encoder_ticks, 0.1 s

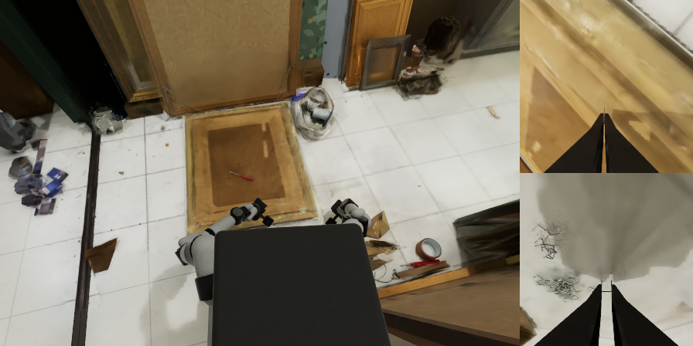R joints -40 37 -75 -38 -51 -15 -22, 412 -431 22, 19 -22 -96, 75 66 -1, 10. L joints -17 26 -53 -86 -65 -4 -37, 444 -9 58, 34 -39 -85, -56 64 -52, 1. Camera -147 19 1417, 51 -2 -86, -5 -100 -1
1591,2472,1198,1619,1463,1875,1793,10,1855,2348,1445,1070,1312,2004,1628,1

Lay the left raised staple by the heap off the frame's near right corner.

1596,2465,1208,1631,1456,1866,1796,28,1855,2344,1445,1075,1309,1999,1630,15
